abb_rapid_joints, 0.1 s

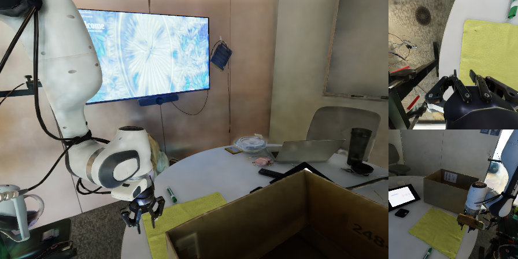R joints 12 30 6 -142 -16 171 122, 417 164 90, -2 1 -100, 100 0 -2, 44. Camera 367 -367 585, 40 86 -31, 90 -43 -5
MoveAbsJ [12.4,29.7,5.6,-141.6,-16.2,170.7,122.5], vmax, fine, tool0;
g_MoveTo 44.1;

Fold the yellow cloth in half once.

MoveAbsJ [14.7,34.1,3.2,-139.2,-16.7,173.4,123.6], vmax, fine, tool0;
g_MoveTo 43.9;
